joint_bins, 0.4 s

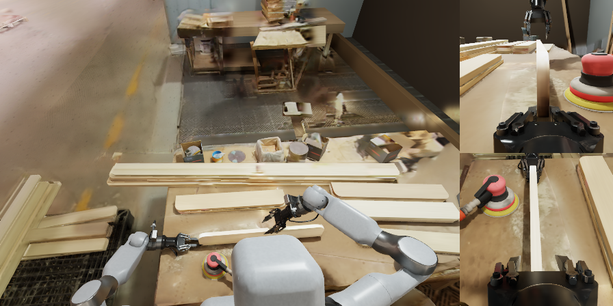R joints -145 -22 109 103 48 -21 -60, 429 -136 117, 1 64 -77, 100 -2 0, 57. L joints 12 -29 48 -70 -66 -28 75, 429 176 13, -1 -98 -21, -100 1 0, 19. Camera -99 48 1164, 70 -4 -71, -8 -100 -2

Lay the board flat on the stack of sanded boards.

121 125 125 129 127 132 137 132 128 128 128 128 128 128 128 0
